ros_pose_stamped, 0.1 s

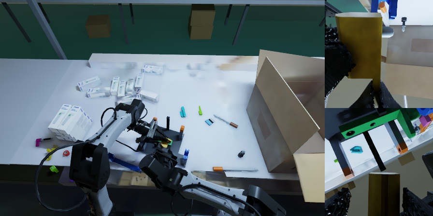R 271 5 170, 88 2 -48, 22 87 44, 55. L 298 -2 213, -22 -88 -42, 97 -22 -5, 6. Camera -53 -8 872, 62 3 -78, 4 -100 -1
right_pose: {position: {x: 0.2705, y: 0.0053, z: 0.1698}, orientation: {x: 0.213, y: 0.833, z: 0.139, w: 0.491}}
right_gripper: {position: 0.0551}
left_pose: {position: {x: 0.2985, y: -0.0023, z: 0.2134}, orientation: {x: 0.649, y: 0.536, z: -0.435, w: 0.320}}
left_gripper: {position: 0.0059}

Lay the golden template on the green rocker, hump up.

right_pose: {position: {x: 0.2768, y: 0.0127, z: 0.1649}, orientation: {x: 0.197, y: 0.842, z: 0.147, w: 0.480}}
right_gripper: {position: 0.0554}
left_pose: {position: {x: 0.2986, y: -0.0023, z: 0.2133}, orientation: {x: 0.649, y: 0.536, z: -0.435, w: 0.320}}
left_gripper: {position: 0.0000}
